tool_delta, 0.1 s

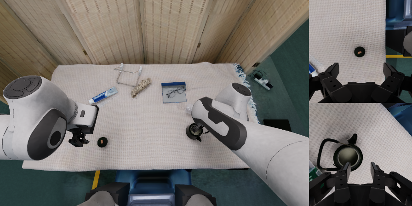R 224 729 188, -21 96 -16, -77 -26 -58, 40. L -274 572 135, -1 100 -5, -5 -5 -100, 85. Camera 861, -1 91 41, 100 1 0

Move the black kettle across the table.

R502501544500501496499
